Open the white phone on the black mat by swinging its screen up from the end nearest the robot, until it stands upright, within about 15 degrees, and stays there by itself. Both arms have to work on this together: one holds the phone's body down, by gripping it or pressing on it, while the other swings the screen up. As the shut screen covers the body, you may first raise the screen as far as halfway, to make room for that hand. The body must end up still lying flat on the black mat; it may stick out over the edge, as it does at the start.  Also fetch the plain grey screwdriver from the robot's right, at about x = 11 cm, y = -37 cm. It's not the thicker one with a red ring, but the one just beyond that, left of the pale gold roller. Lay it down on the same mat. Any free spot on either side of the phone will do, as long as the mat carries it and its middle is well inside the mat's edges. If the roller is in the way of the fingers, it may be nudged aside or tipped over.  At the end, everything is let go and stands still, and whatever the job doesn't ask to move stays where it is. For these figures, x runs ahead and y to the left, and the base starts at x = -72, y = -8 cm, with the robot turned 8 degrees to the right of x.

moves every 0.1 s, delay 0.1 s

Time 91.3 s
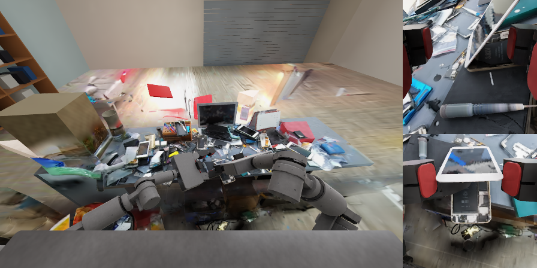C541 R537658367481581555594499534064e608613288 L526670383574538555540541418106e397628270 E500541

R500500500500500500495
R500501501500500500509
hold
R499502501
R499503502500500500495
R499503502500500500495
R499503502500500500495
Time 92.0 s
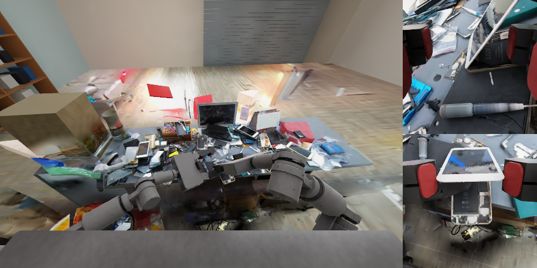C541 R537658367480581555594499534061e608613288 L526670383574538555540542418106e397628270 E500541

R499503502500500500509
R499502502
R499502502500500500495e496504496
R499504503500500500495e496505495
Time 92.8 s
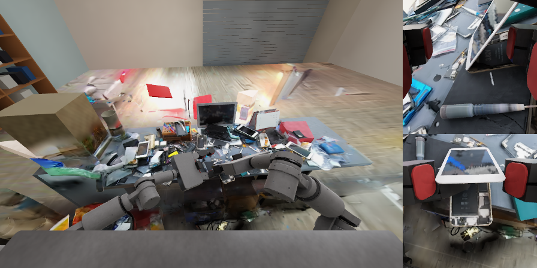C541 R537660369480581555594499535052e607614287 L525670383574538555540542418106e397628270 E500541

R500500500500500500495
R499496504499500500509
R498492508497500499500
R497492508497500499500
R495491509497500499500
R496491510497500499500
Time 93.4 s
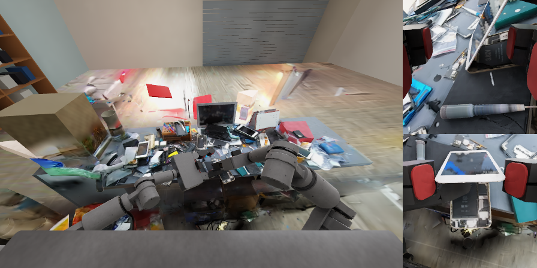C541 R536658371482583552594499535052e604610291 L525670383574538555540542418106e397628269 E500541

R496491510497500499500 L500502500
R496492510 L500502499
R495493511497500499500
R495493511497500499500e494481514
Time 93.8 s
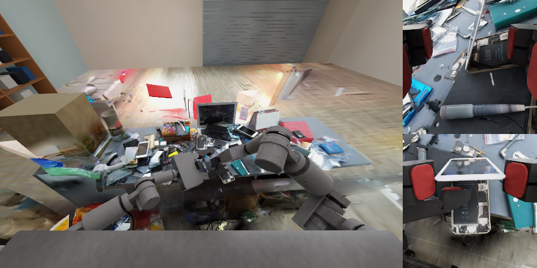C541 R534655375483586548594499535051e600604297 L525670383574538556540542418106e397628269 E500541

R495493511497500499500 L499502500
R496494511497500499500 L500502500
R496494511497500499500 L500502500
R496496510
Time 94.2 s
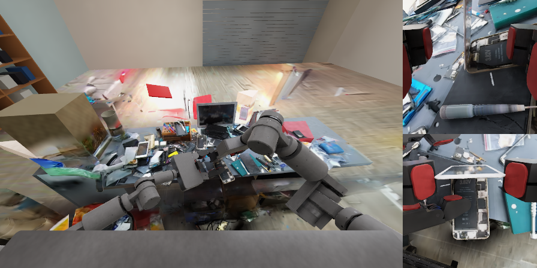C541 R533652379484588545594499535052e597597302 L525670383574538556540541418106e397628269 E500541

R496496510498500500500
R496496510498500499500
R496496509498500499500 L499502499
R497498507
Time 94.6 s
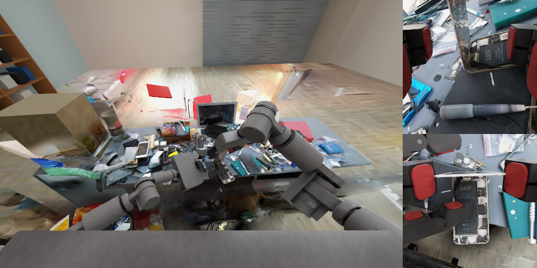C541 R531650383486590542594499535052e594590305 L525670383574538556540541418106e397628269 E500541

R497499507498500500500
R497499507
R497498506
R499499506499500499500
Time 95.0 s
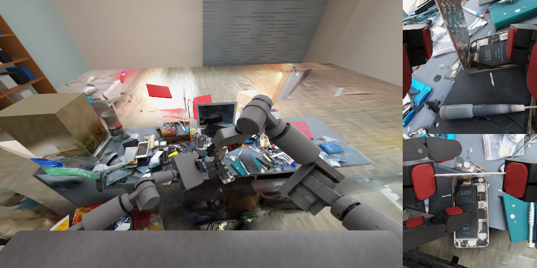C541 R530650386486591540594499535052e592586307 L525670383574538556540542418106e397628269 E500541

R499499505
R498498504
R499499504499500500500
R499500504
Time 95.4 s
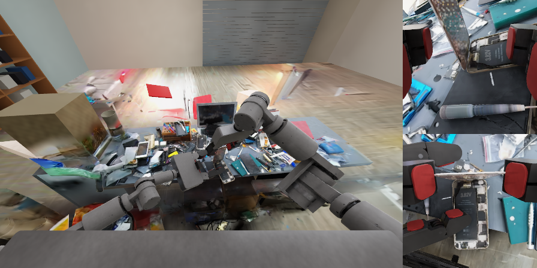C541 R529649388487591538594499535052e590583307 L525670383574538556540542418106e397628269 E500541

R498500505499500500500
R498500505e495492502
R498499504499500500500
R499499504
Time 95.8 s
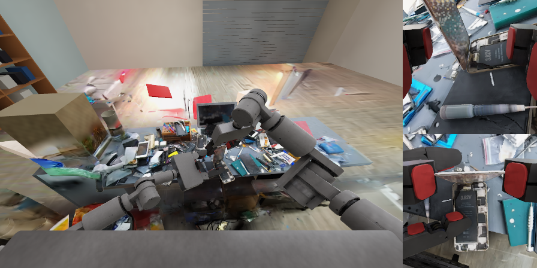C541 R529649389487592537594499535052e589581308 L525670383574538556540542418106e397628269 E500541

R498499504499500499500
R498500505e475503493
R498500504
R499500503
